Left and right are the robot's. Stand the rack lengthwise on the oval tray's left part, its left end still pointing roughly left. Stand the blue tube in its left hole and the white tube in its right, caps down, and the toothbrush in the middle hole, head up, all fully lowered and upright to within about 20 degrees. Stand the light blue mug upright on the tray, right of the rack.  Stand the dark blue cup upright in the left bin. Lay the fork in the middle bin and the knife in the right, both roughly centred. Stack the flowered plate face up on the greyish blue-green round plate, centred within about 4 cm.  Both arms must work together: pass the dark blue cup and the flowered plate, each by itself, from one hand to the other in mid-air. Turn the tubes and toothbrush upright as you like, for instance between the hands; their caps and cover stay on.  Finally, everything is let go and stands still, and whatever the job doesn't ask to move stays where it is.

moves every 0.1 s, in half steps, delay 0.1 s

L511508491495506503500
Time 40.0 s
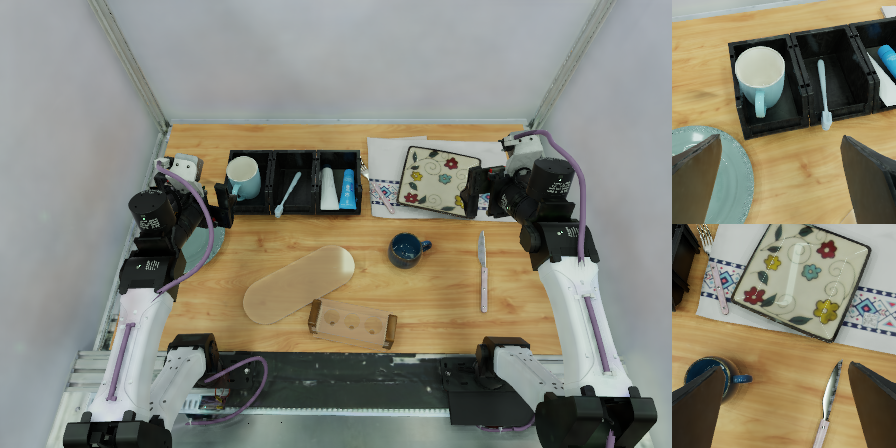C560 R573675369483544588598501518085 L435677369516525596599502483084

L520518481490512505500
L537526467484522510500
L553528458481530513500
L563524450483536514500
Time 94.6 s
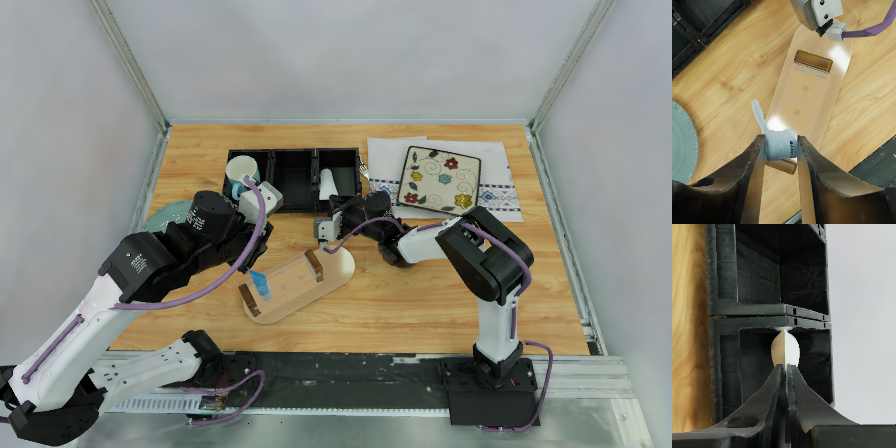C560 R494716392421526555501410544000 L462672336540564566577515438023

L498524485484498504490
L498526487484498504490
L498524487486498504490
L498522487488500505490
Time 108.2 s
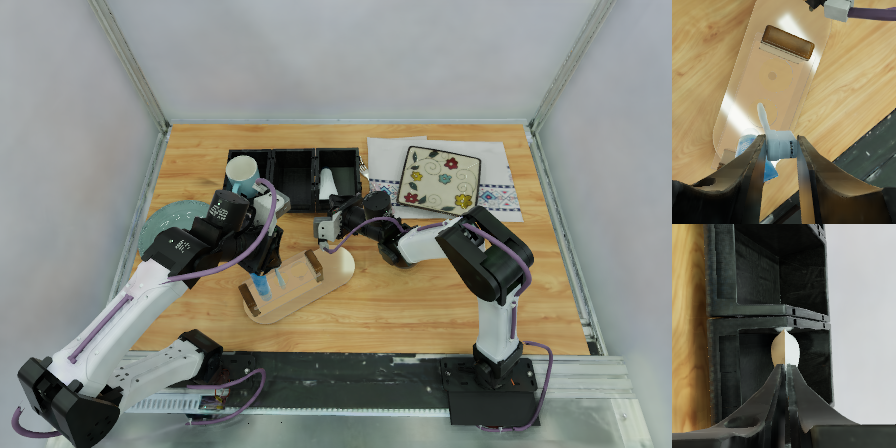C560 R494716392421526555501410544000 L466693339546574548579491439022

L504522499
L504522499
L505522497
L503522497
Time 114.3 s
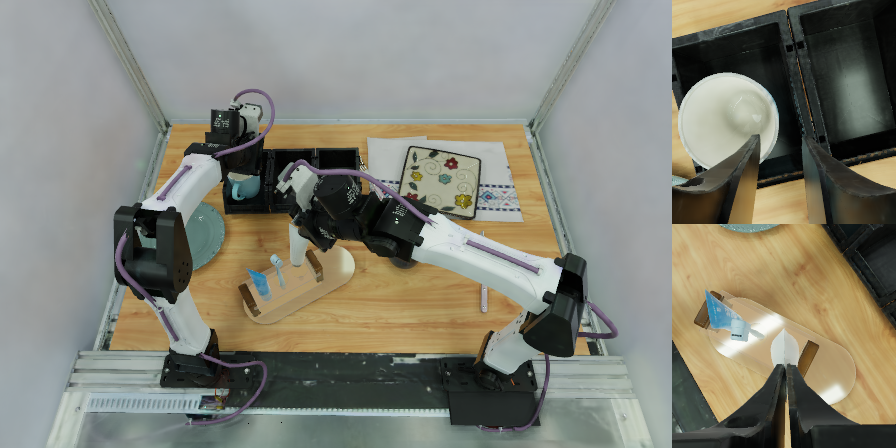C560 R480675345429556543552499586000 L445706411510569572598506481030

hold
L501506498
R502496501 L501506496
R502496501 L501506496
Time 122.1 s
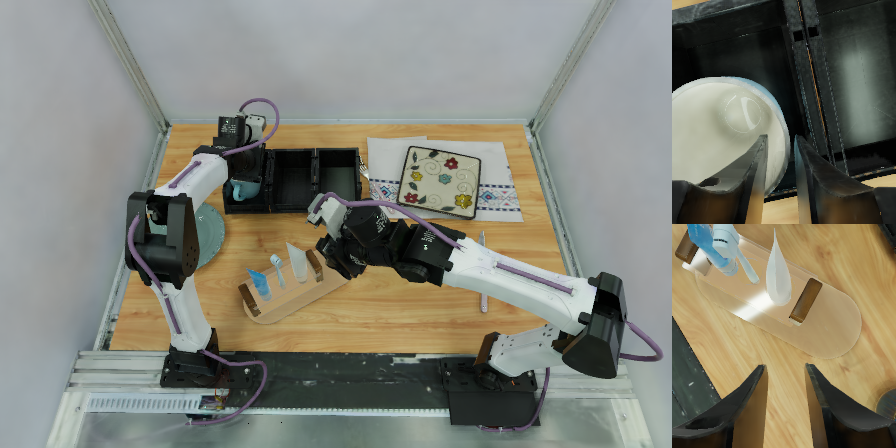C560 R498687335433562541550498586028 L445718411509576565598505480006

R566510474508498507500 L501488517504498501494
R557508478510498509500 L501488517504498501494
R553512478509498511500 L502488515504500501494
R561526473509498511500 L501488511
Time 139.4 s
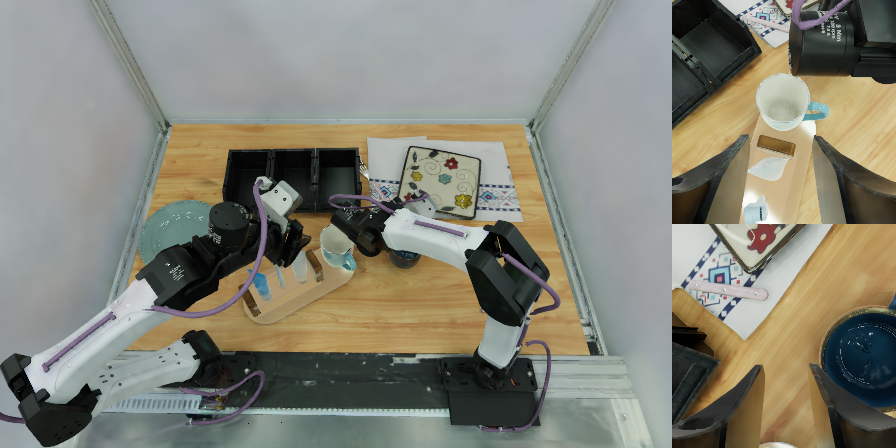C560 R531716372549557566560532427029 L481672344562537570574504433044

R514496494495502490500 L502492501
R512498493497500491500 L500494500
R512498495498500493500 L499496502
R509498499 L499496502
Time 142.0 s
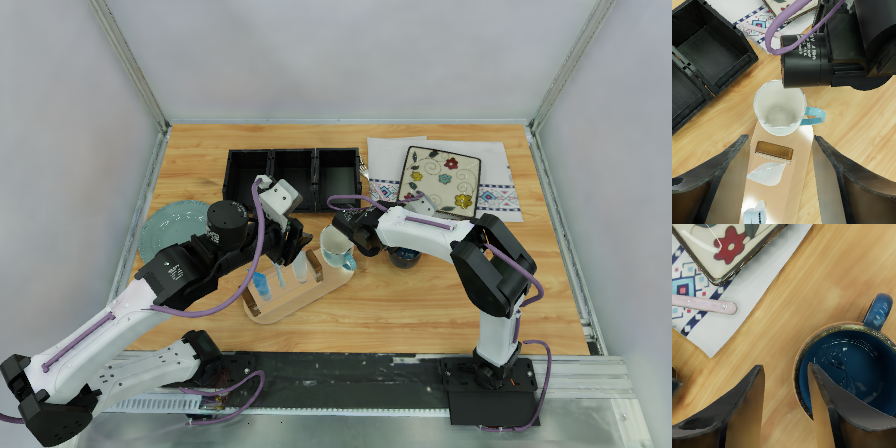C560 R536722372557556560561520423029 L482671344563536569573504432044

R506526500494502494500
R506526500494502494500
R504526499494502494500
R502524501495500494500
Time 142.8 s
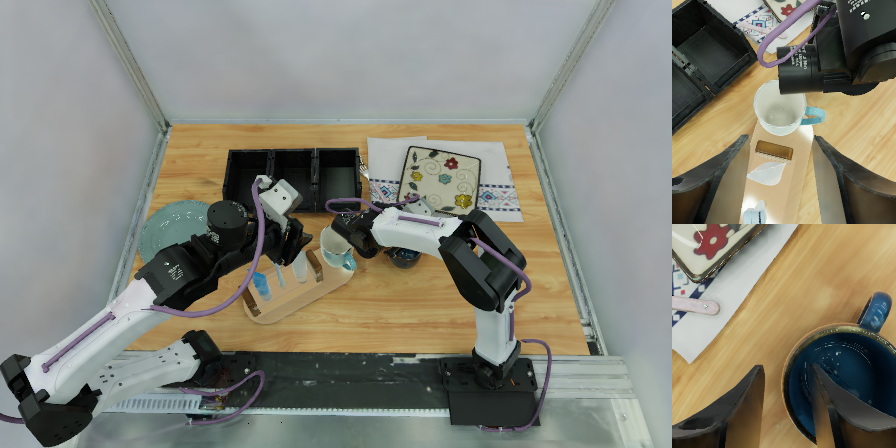C560 R537726371560556558561515422019 L482671344563536569573504432044

R501510502498500499481
R502510501497500497494
R502508501497500497494
R502508501497500497494
R502508499
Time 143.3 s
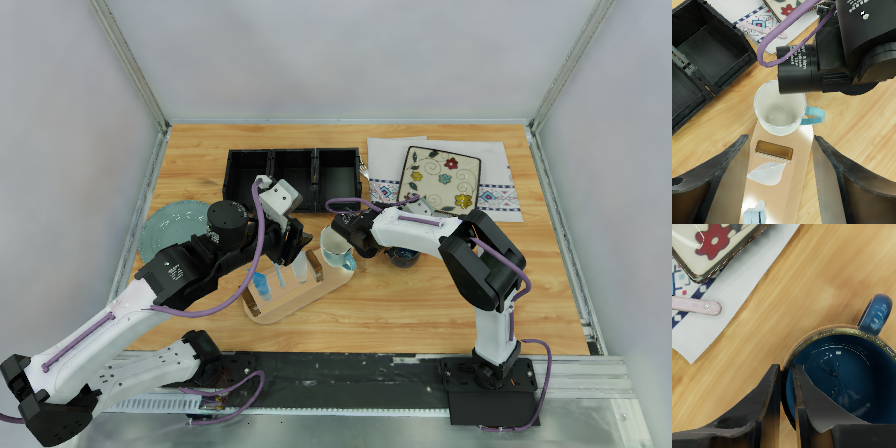C560 R537726372560555558561516422007 L482671344563536569573504432044

R502508499
R502508499
R502508499
R503508497
R503508497
R503508497
R503508497
R504488493503500505494
R507468490505500510494
R509438484512498516494
R510406480518496522494
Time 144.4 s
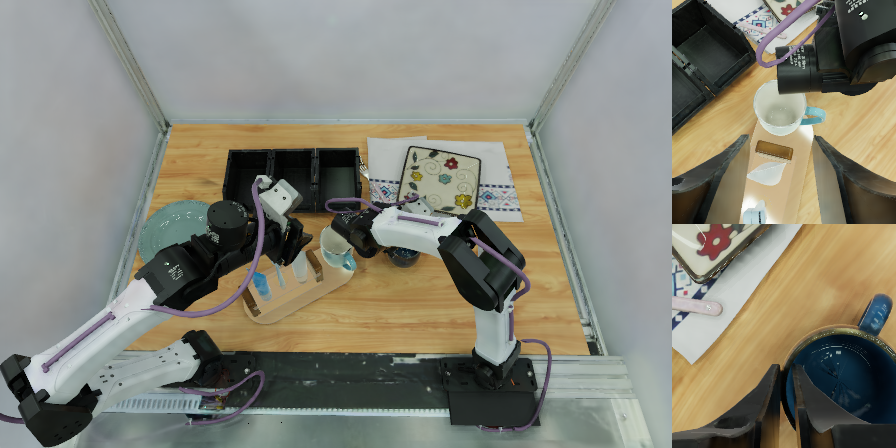C560 R537726371560555558561516422007 L482671344563536569573504432044

R499396483518484522494
R485398489519474520494
R478426491513460512494
R472450489507450504494
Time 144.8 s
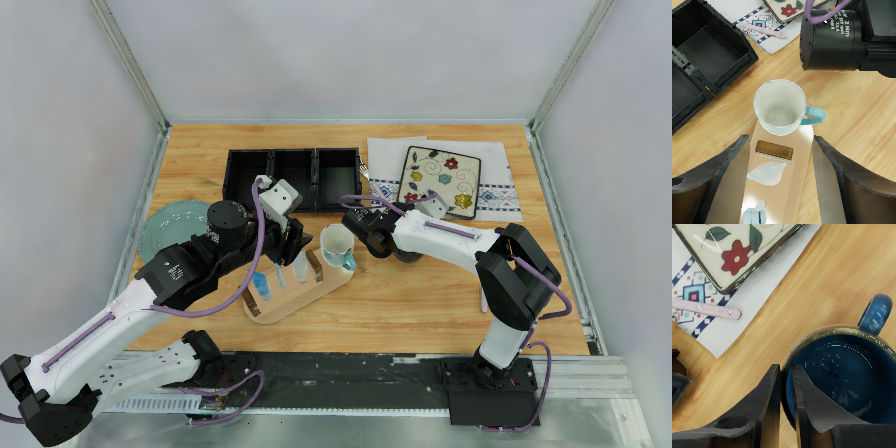C560 R539714370551555566564526428007 L482671344563536569573504432044

R466460488505442504494
R459454490507438504494
R455448490508436507494
R452446492510434509494
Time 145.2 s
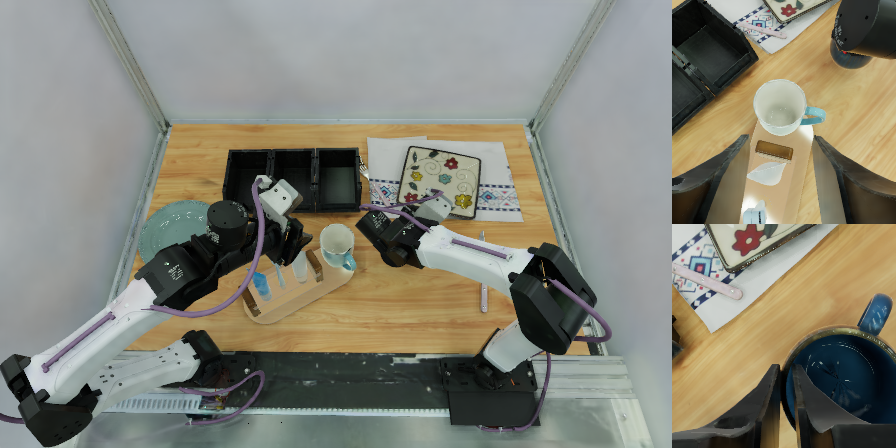C560 R539714366538556573579522442007 L482671344563536569573504432044

R452448492510434509494
R454450492510432509494
R454448492512432510494
R456448495514434510494
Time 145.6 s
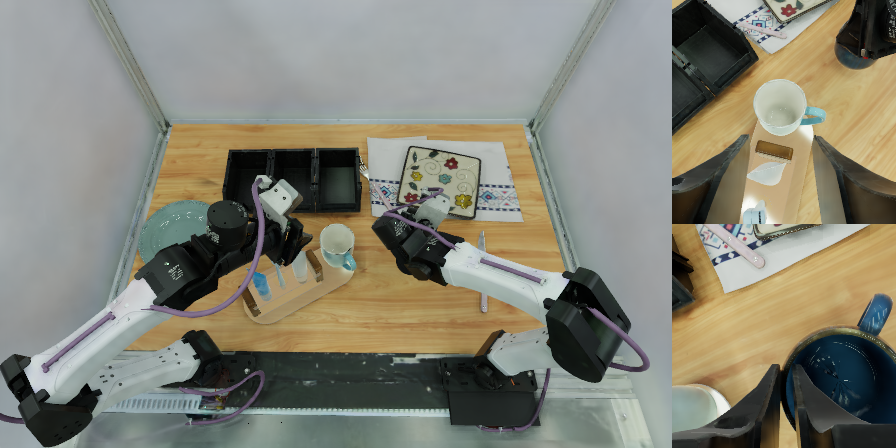C560 R537712362514558580593520469007 L482671344563536569573504432044

R454446492513432512494
R452444494515432513494
R450442493514430515494
R449440491516430515494
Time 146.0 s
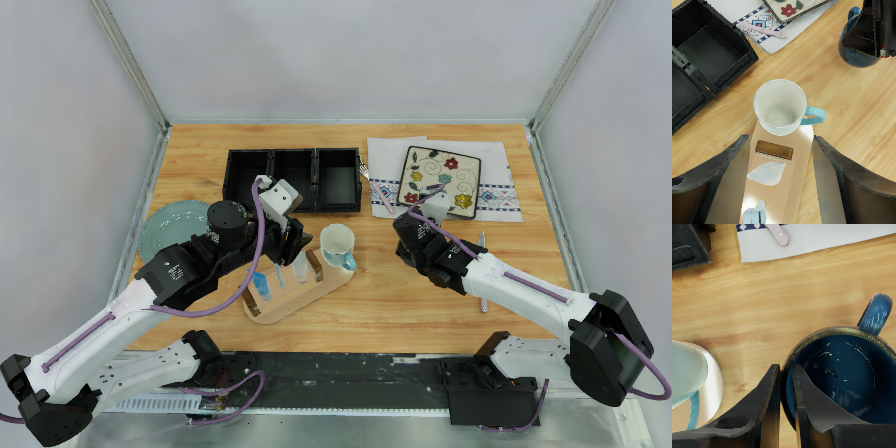C560 R536711360493560579598519494007 L482671344563536569573504432044

R447438490516428517494
R447436488518426518494
R447434488519426519494
R448432486519424519494
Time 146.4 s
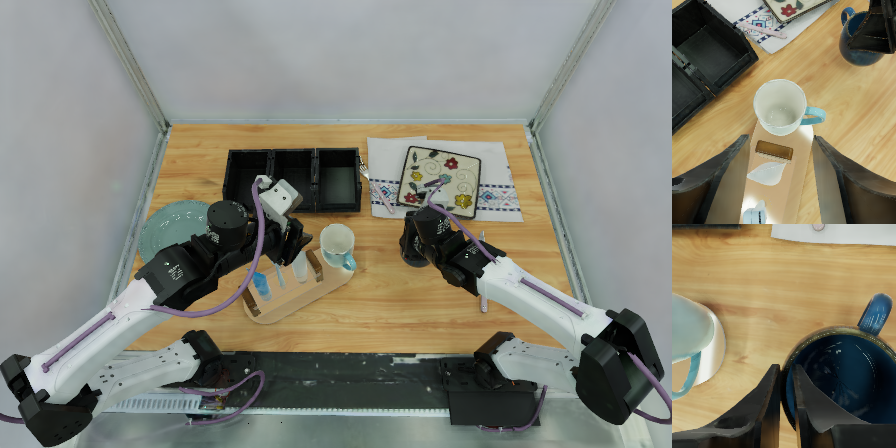C560 R535709358472563573596520519007 L482671344563536569573504432044

R446432484521424519494
R448430480522424517494
R448426478522424517494
R450420478524422518494
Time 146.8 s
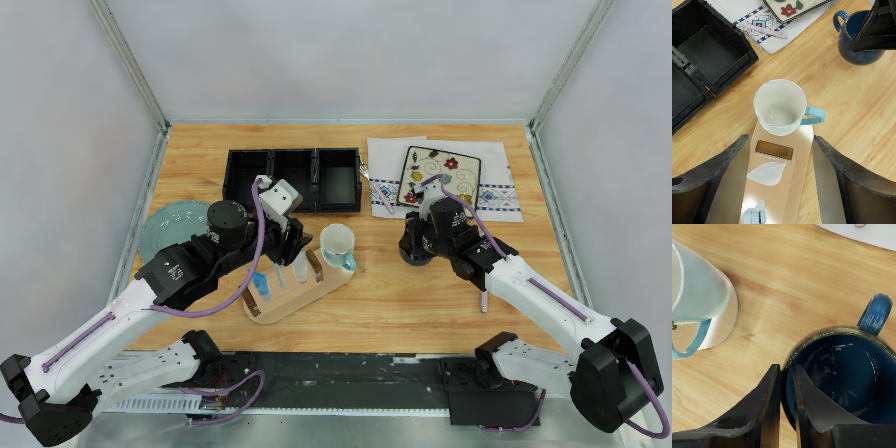C560 R535709355454564562588522543007 L482671344563536569573504432044

R451414483525422520494
R449408489525422520494
R450414487525422520494
R451418481523422520494
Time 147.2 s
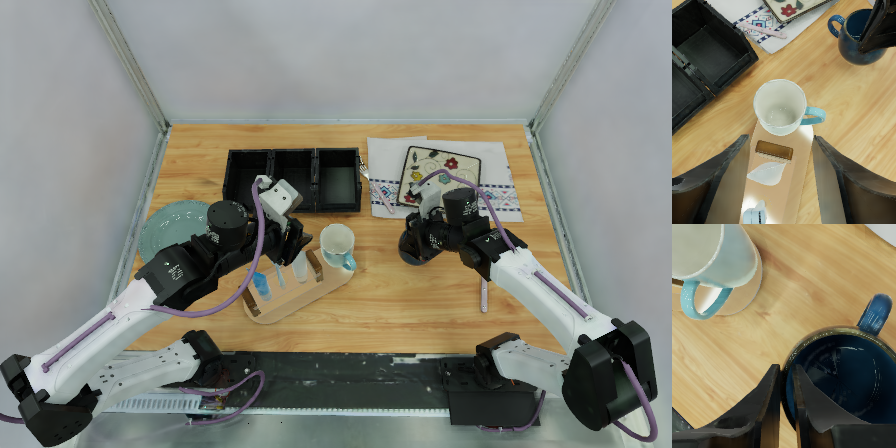C560 R534706353438563547573524564007 L482671344563536569573504432044

R455422478523422520494
R456422474521422519494
R458424474521422521494
R459426471521424521494
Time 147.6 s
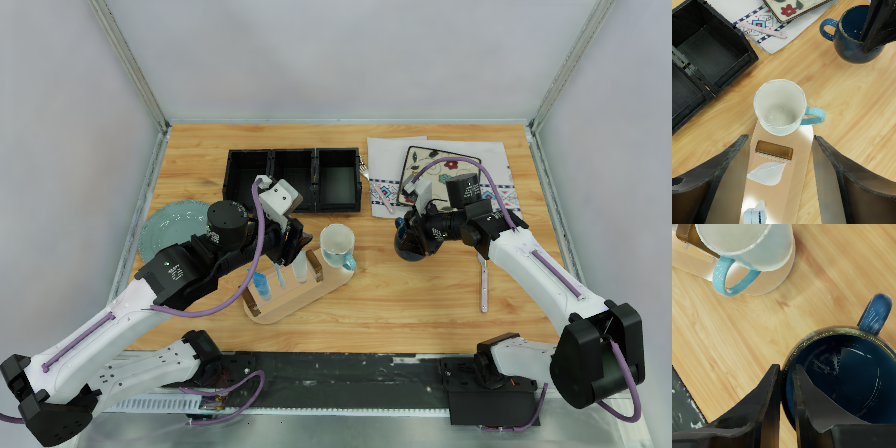C560 R532703352427563527552524582007 L482671344563536569573504432044

R461428469518426522494
R462428467516426522494
R463428470516430524494
R465432470513434525494
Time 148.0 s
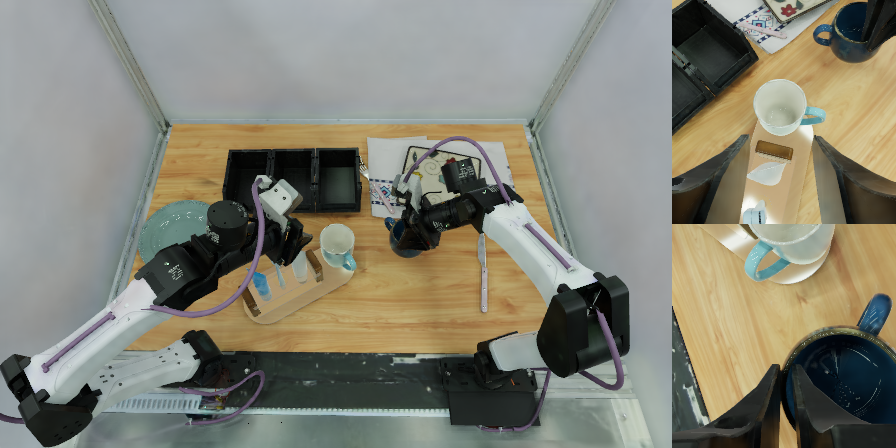C560 R531700351423564506527523594007 L482671344563536569573504432044

R466434467511440526494
R467434465509442526494
R463434470509446526494
R462432474508450528494
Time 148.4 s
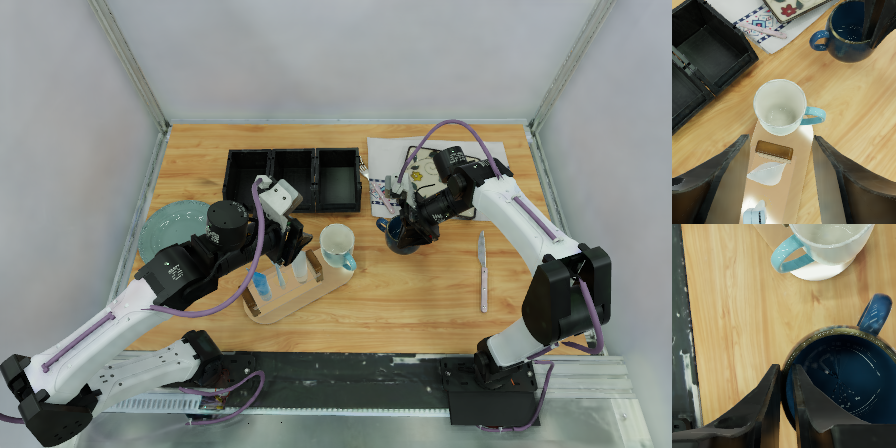C560 R531698350424564489504522597007 L482671344563536569573504432044

R461436478508458528494
R456438478506466529494
R457440476504474528494
R460442475504482528494
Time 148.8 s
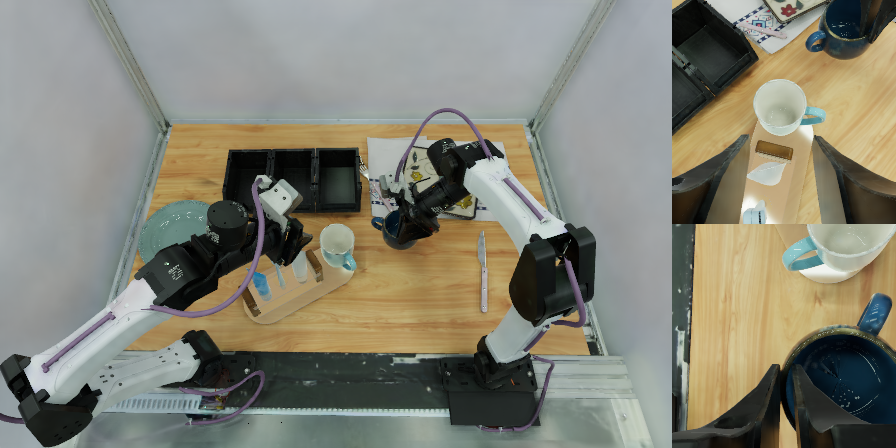C560 R530697351427565479489520597007 L482671344563536569573504432044

R461444478501488530494
R461446478501492530494
R460446479501494530494
R460446481501494530494
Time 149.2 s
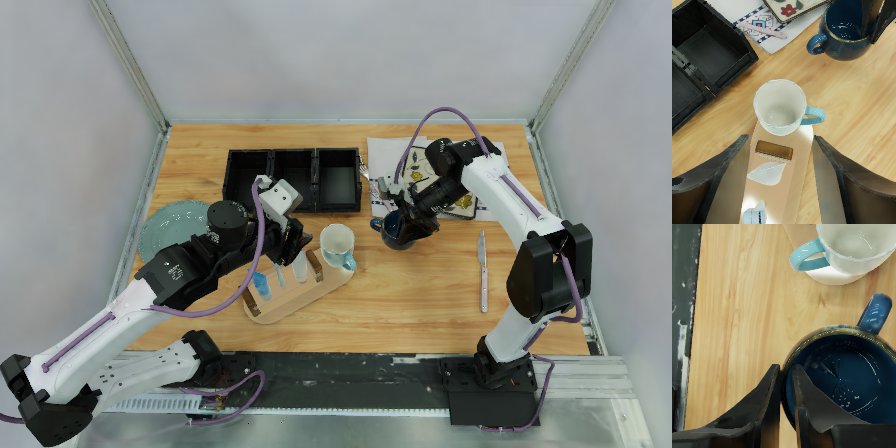C560 R530697351427564477486520597007 L482671344563536569573504432044

R464448483502494528494
R469452486501496525494
R476458490502498521494
R484468491501500517494
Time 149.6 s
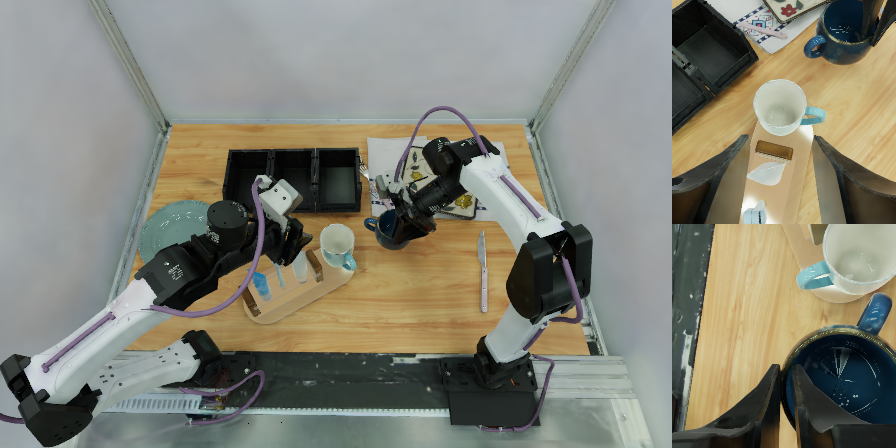C560 R527693349423559475483518597007 L482671344563536569573504432044

R487478494501500511494
R492490498498500506494
hold
R499504502
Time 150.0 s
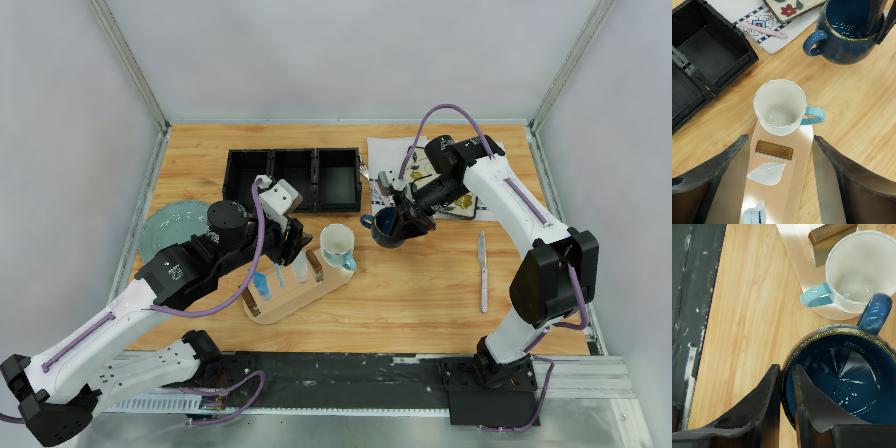C560 R525689348420555476481516597007 L482671344563536569573504432044

R501508502
R501508502
R501508502
R501508502
R501508502
R501508502
R501508502
R501506502
R501506502
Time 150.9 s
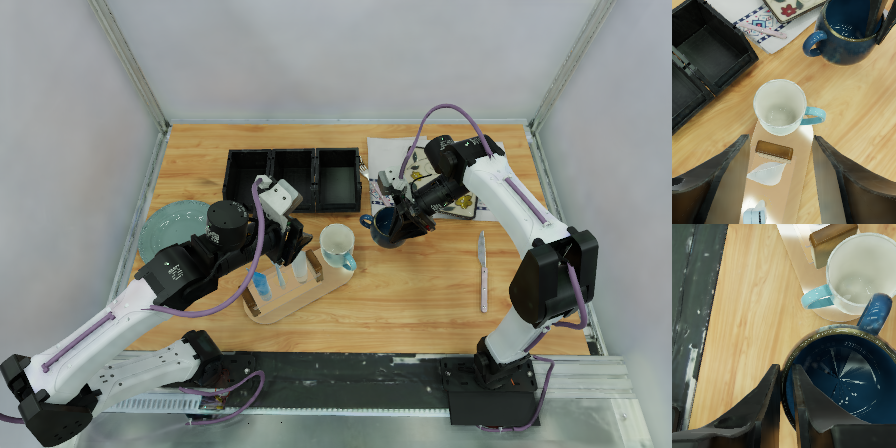C560 R525690348420555475481517597007 L482671344563536569573504432044

hold
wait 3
L511498499501510498500
L521496498503522497500
L535496500506536495500
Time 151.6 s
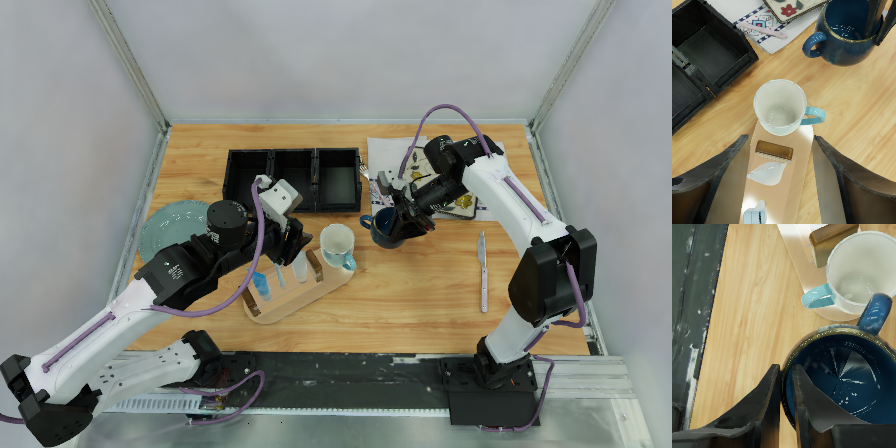C560 R525690348420555475482518597007 L482671344564536569572503431044

L549494503508548494500
L560496508511558493500
L565498512511562493500
L567498514513566491500
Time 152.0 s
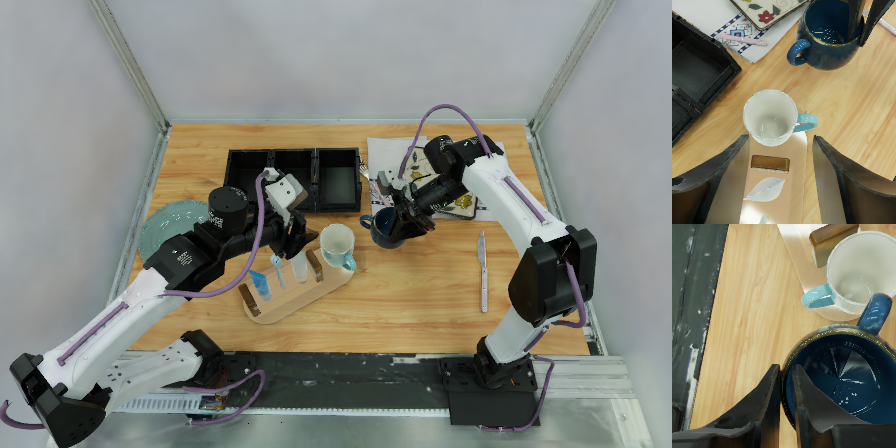C560 R525690348420555475482518597007 L487673348575535556559502419044

L567498514515566492500
L565494514517566491500
L565496514517566491500
L559500514517562491500
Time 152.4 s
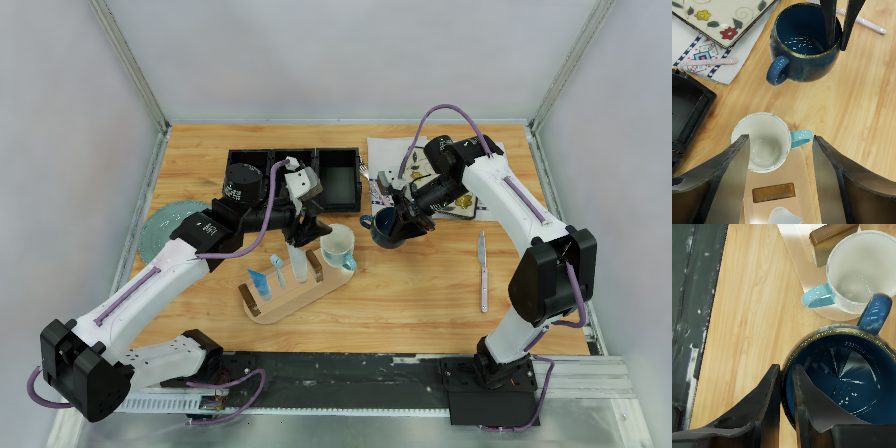C560 R525690348421555475482518597007 L494677352586534537539502408044

L555506513517560493500
L546508508514554494500
L540506506514548494500
L532506504512542495500
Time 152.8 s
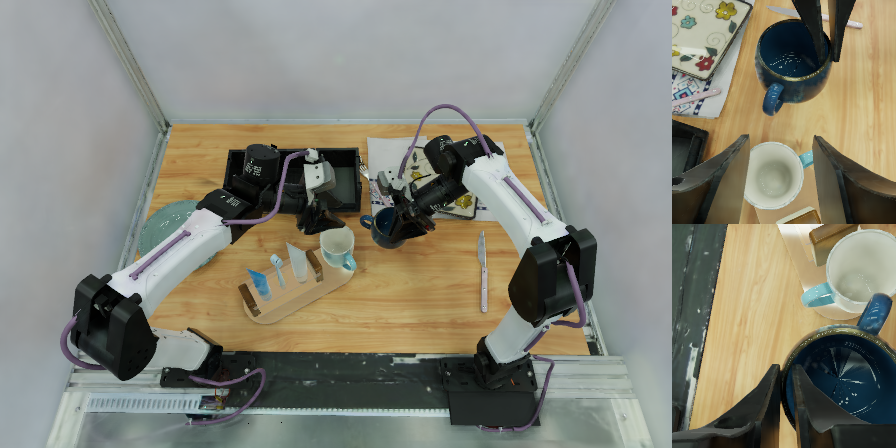C560 R525690348421556475482518597007 L502680358594531515514507401044

L527510500509536497500
L521512498504532499500
L516516495502528501500
L512516493500524500500
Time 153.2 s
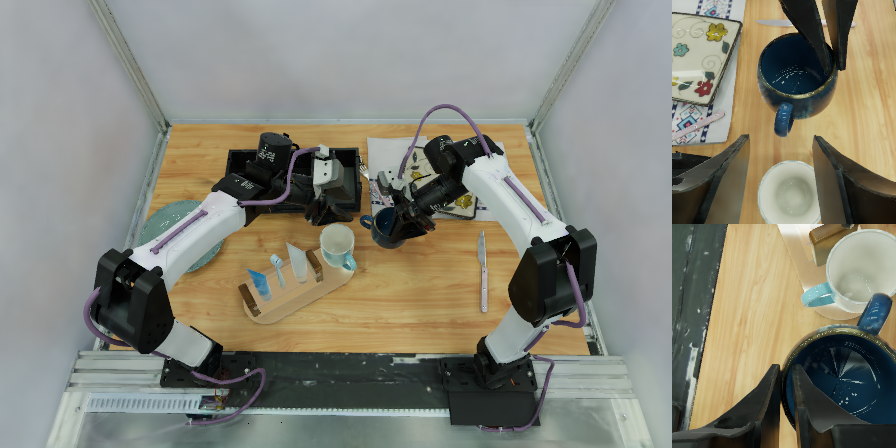C560 R525690348421556475482518597007 L506681362595530505501513401044

L509516490498522499500
L507516490498520501500
L507516490496518501500
L507516490496518501500
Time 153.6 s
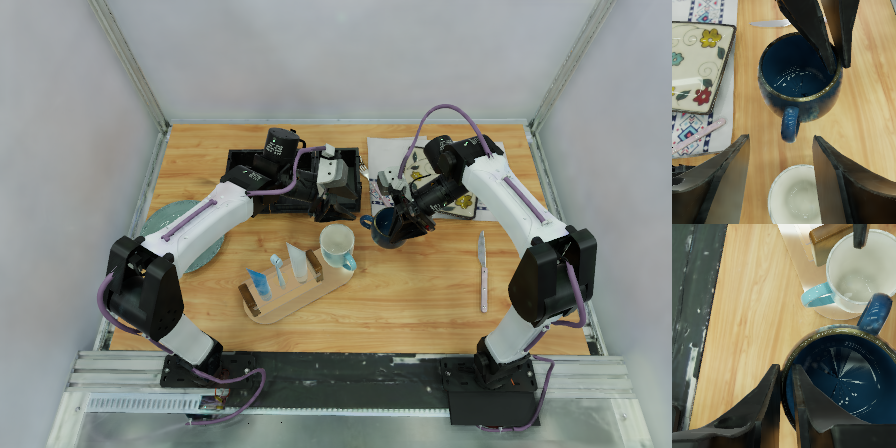C560 R525690348421556475482518597007 L508682363595530500495515401044

L506518487496516501500
L505516489496516501500
L505516489494516500500
L504512487494514500500
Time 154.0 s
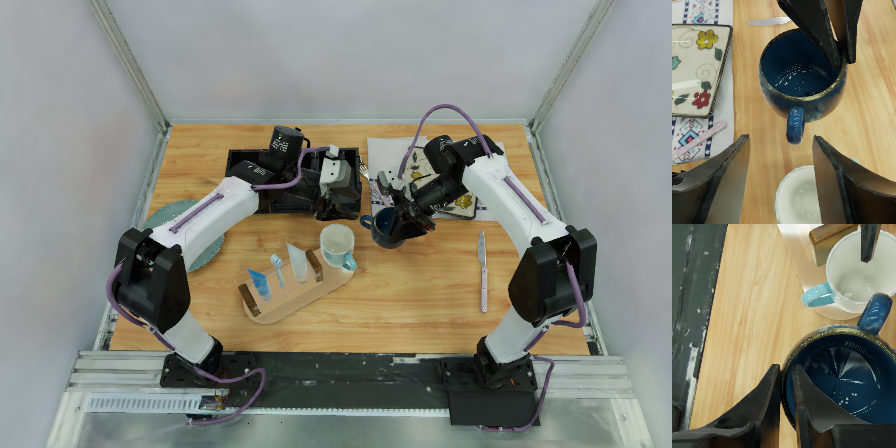C560 R525690348421556475482518597007 L509684364595531496491516402044

L501510484492510500500
L500508481492508500500
L500504481492508498500
L500504481492508498500
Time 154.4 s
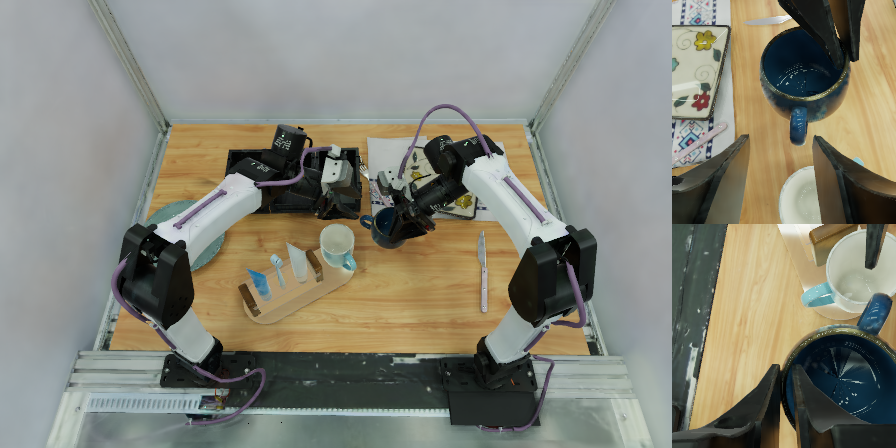C560 R525690348421556475482518597007 L509685365595531495490516402044

L500504481492508498500
L499506483492508500500
L498506487494506500500
L499506491
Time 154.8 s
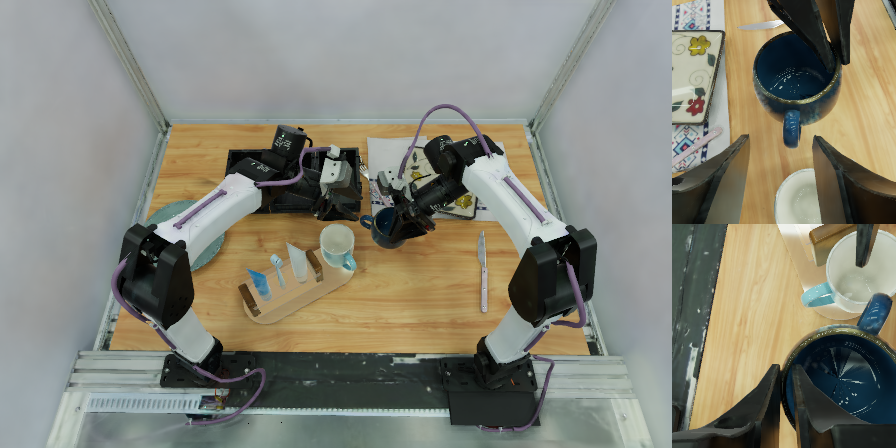C560 R525690348421556475482518597007 L510684363595530492487515402044

L499504498
hold
hold
hold
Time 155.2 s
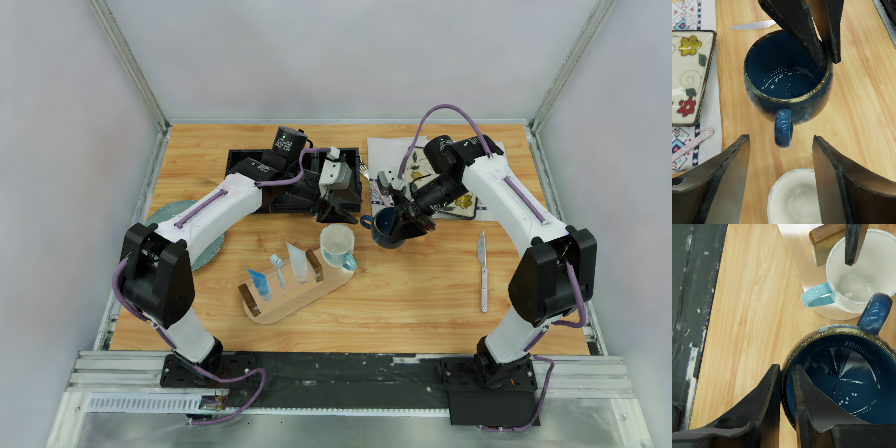C560 R525690348421556475482518597007 L509685362595530490486513402044

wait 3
L505510504499500502500
L509520505497500503500
L513530504494502505500
L516532501494504505500
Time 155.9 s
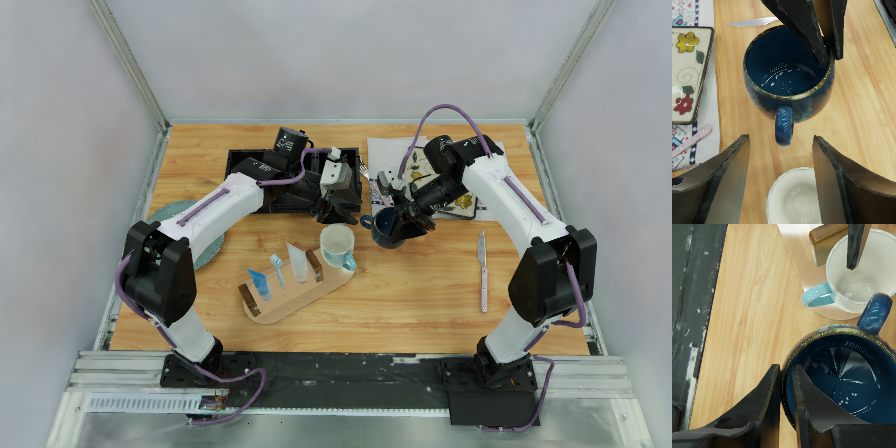C560 R525690348421556475482518597007 L510688363594531489485510402044

L519526500494504505500
L517520499497504503500
L519514493
L520514489498506501500
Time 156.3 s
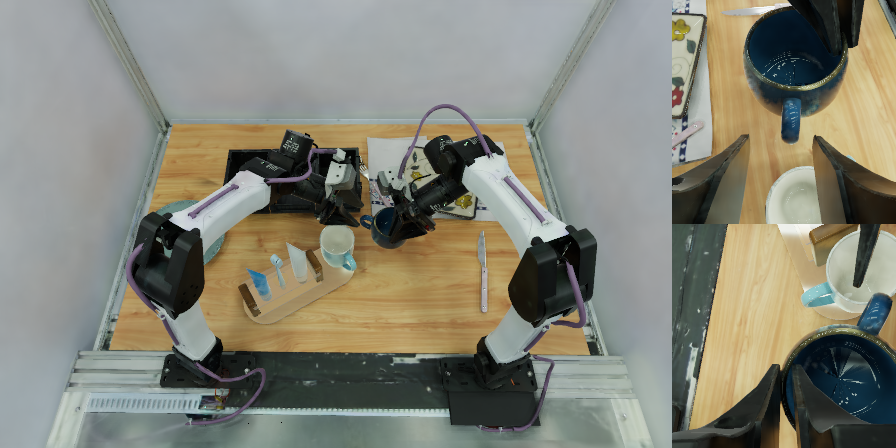C560 R525690348421556475482518597007 L511692364594533488485506401044

L520512489498506501500
L519514493
L517512493499504502500
L517508491499504502500
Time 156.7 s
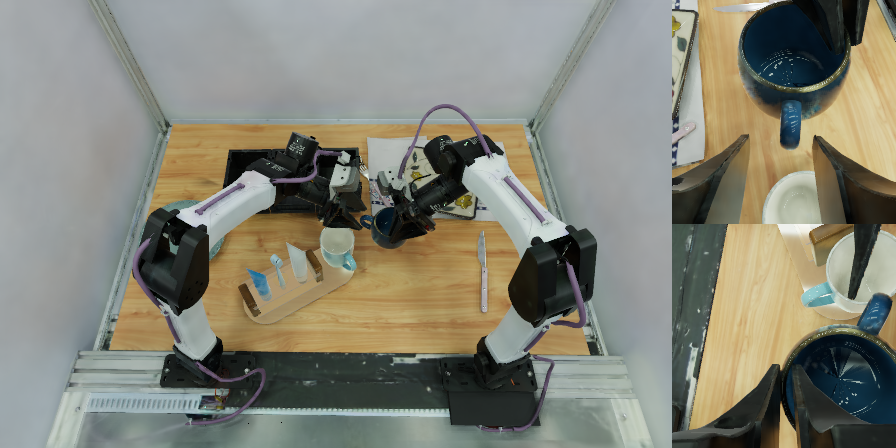C560 R525690348421556475482518597007 L512695363593534486483504401044

L517508491
L517510493499504502500
L514508494
L512504495
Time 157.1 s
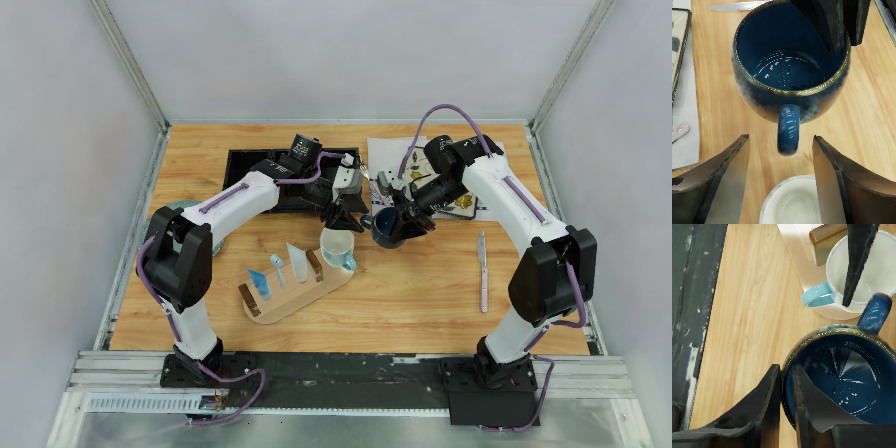C560 R525690348421556475482518597007 L513697363593534484482503402044

L510500495
L510496495
L510496495502502501460
L510498495502502501460
